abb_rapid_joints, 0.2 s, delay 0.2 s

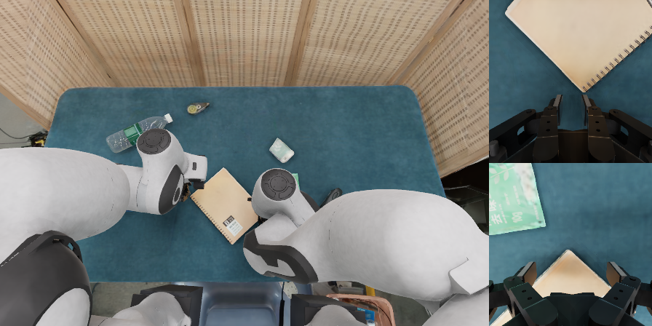R joints 13 7 19 -160 -7 169 84, 320 -30 42, 3 3 -100, -100 0 -3, 85. L joints -3 4 -2 -159 0 162 37, 380 216 52, -1 0 -100, -100 -6 1, 24. Camera 150 15 867, 37 2 -93, 7 -100 0
T_ROB_R: MoveAbsJ [13.4,6.6,18.9,-159.8,-7.4,168.7,84.3], vmax, fine, tool0;
T_ROB_R: g_MoveTo 84.6;
T_ROB_L: MoveAbsJ [-3.0,3.9,-2.1,-158.9,-0.2,162.4,36.9], vmax, fine, tool0;
T_ROB_L: g_MoveTo 24.0;

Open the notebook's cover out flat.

T_ROB_R: MoveAbsJ [13.4,11.4,16.7,-158.7,-10.4,172.0,82.7], vmax, fine, tool0;
T_ROB_L: MoveAbsJ [-3.1,1.8,-0.5,-163.9,-0.4,165.8,22.6], vmax, fine, tool0;
T_ROB_L: g_MoveTo 24.1;
